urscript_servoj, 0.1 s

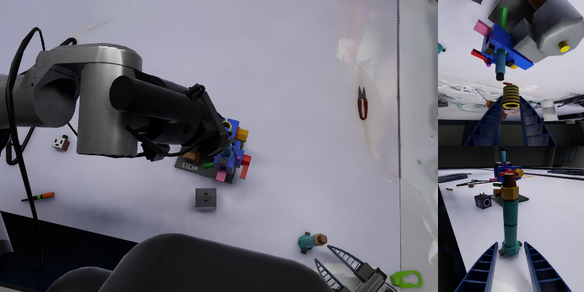R joints -18 -90 96 -100 -44 -70 -98, 196 -250 53, 57 80 -17, 81 -58 0, 39. L joints -83 64 -46 -126 83 76 -122, 374 24 250, 38 -42 -83, 77 64 3, 24. Camera 127 -17 776, 36 8 -93, 22 -98 0
servoj([-0.3102, -1.5647, 1.6791, -1.7532, -0.7667, -1.2211, -1.7084]) # right
rq_move(157) # right
servoj([-1.4431, 1.1133, -0.7995, -2.2053, 1.4472, 1.3243, -2.1379]) # left
rq_move(196) # left

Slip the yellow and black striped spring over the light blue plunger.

rq_move(156) # right
servoj([-1.4600, 1.0915, -0.8117, -2.2043, 1.4573, 1.3463, -2.1711]) # left
rq_move(255) # left
